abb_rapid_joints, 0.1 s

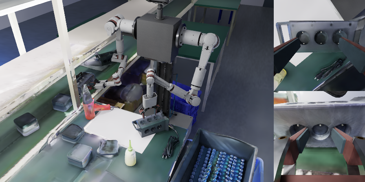R joints 79 -83 -108 -101 -68 102 92, 195 -551 61, 8 -95 -31, -99 -11 6, 46. L joints -116 -93 141 -106 -33 123 63, 393 127 137, -15 -6 -99, -76 65 8, 77. Camera 1499 621 1166, -73 -39 -56, -47 88 0
T_ROB_R: MoveAbsJ [79.3,-83.4,-107.6,-100.9,-68.4,102.4,92.2], vmax, fine, tool0;
T_ROB_R: g_MoveTo 46.1;
T_ROB_L: MoveAbsJ [-116.1,-92.6,140.9,-105.9,-33.3,123.4,63.0], vmax, fine, tool0;
T_ROB_L: g_MoveTo 77.3;

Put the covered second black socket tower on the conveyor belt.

T_ROB_R: MoveAbsJ [79.2,-83.2,-107.5,-101.2,-67.8,102.1,91.2], vmax, fine, tool0;
T_ROB_R: g_MoveTo 31.0;
T_ROB_L: g_MoveTo 78.2;
